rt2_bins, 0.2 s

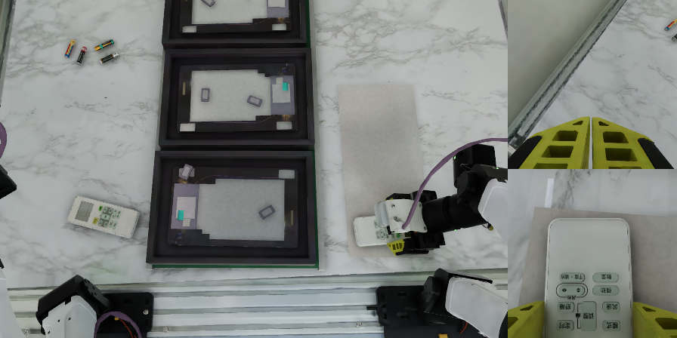R 139 -239 20, -4 56 -83, 100 7 0, 54. L 224 445 205, 65 40 -65, 52 -85 0, 0. Camera -1 -2 856, 30 2 -95, -2 -100 -3

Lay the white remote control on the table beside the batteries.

0 131 137 154 128 128 127 141 128 128 128 128 128 128 255
